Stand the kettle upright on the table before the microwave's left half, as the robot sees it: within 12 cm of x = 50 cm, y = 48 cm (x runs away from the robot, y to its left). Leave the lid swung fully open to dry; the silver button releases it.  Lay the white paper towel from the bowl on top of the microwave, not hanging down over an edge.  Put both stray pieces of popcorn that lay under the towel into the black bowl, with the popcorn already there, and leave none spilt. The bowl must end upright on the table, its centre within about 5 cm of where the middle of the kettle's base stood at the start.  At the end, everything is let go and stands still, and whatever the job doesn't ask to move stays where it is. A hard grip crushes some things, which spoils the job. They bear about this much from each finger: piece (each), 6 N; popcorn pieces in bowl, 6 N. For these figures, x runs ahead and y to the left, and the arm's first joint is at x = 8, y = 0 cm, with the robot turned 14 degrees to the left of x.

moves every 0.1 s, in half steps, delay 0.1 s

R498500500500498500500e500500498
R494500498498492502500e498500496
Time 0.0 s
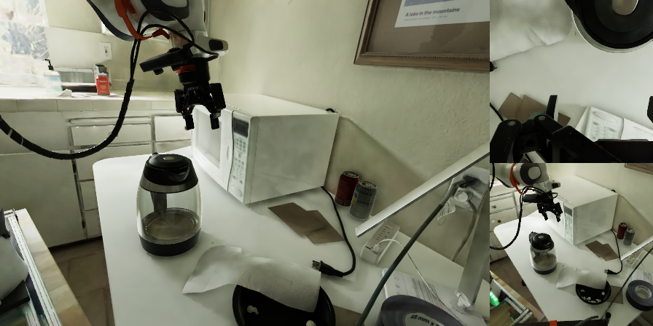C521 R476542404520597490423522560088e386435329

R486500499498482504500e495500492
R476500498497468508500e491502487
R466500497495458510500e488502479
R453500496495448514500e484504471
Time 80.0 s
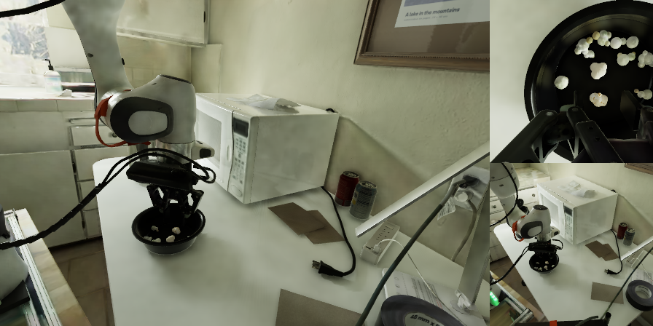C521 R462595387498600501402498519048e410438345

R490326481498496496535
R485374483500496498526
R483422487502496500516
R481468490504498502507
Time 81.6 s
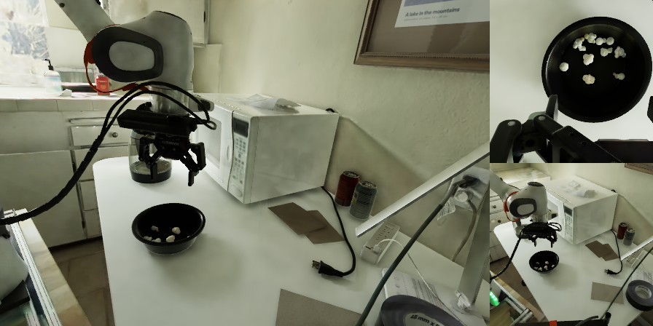C521 R461571384500600500402500518089e379435336

hold
hold
hold
hold
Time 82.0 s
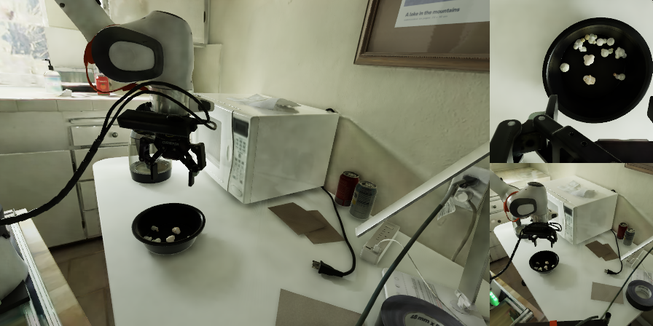C521 R461571384500600500402500518089e379435336

hold
hold
hold
hold
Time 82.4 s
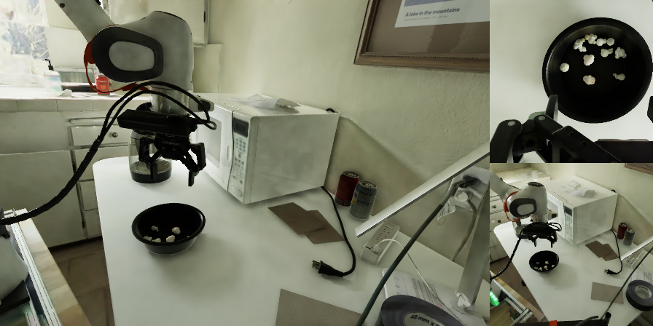C521 R461571384500600500402500518089e379435336

hold
hold
hold
hold
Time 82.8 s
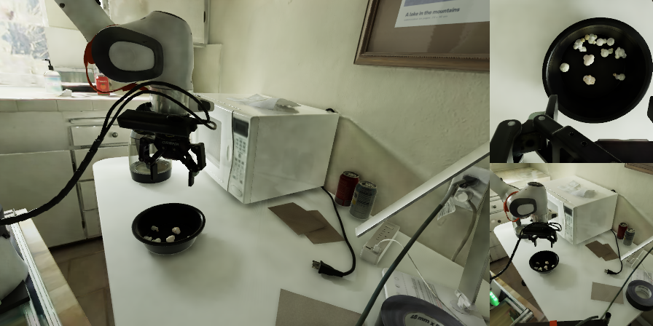C521 R461571384500600500402500518089e379435336

hold
hold
hold
hold
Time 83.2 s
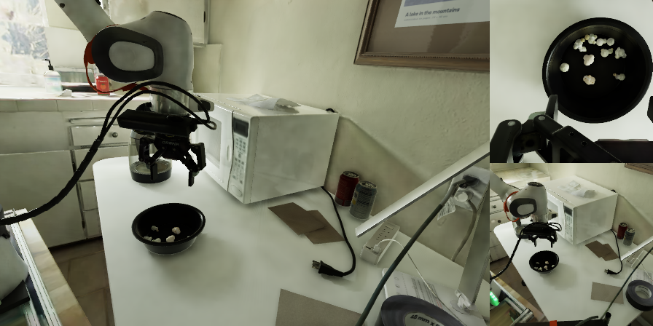C521 R461571384500600500402500518089e379435336

done
